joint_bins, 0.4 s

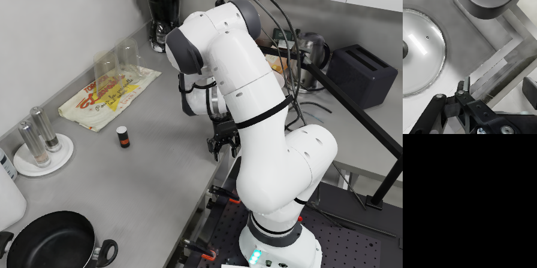R joints -24 45 -26 -123 27 137 -31, 242 -333 23, -28 33 -90, 66 75 7, 68. Camera -7 456 984, 29 -64 -71, -91 -41 0

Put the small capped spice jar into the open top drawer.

139 124 128 137 135 115 163 201
